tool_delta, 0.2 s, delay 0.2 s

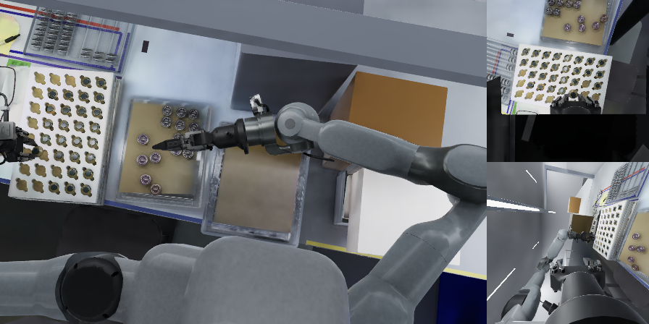R -181 942 207, -98 10 -14, 8 98 17, 70. L -583 1196 254, 8 100 4, 10 3 -99, 31. Camera 1320, 0 98 18, 100 0 0

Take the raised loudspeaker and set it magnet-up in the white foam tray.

R500500500500500500501 L494500522496491503469
